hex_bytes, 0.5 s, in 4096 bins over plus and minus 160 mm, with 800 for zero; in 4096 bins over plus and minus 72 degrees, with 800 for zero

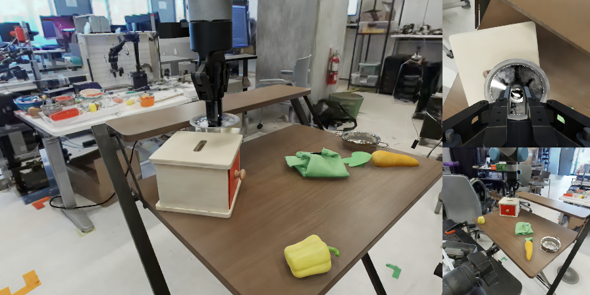R -19 142 527, -1 100 1, 37 -1 93, 16. Camera 322, -1 39 92, 100 4 0

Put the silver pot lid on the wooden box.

8DF6FD9B280D7F97BCFE9
